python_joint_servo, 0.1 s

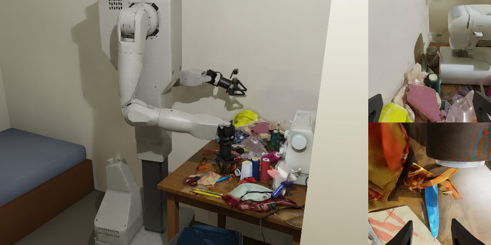R joints 3 -8 11 85 71 -50 75, 446 -194 45, 1 0 -100, 75 -66 1, 38. L joints -30 4 4 -126 3 27 0, 454 259 329, 94 3 -35, 2 -100 -2, 90. Torso joints -101. Base. Camera 745 -1813 894, -28 90 -34, 95 30 0
right.servo_j([0.046, -0.141, 0.186, 1.486, 1.245, -0.878, 1.309])
right.gripper.move(0.038)
left.servo_j([-0.520, 0.061, 0.067, -2.200, 0.060, 0.469, 0.003])
left.gripper.move(0.090)
torso.move(-0.101)
base.move(0.000, 0.000, 0.000)

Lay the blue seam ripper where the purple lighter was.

right.servo_j([0.036, -0.150, 0.184, 1.461, 1.263, -0.771, 1.309])
right.gripper.move(0.039)
left.gripper.move(0.089)
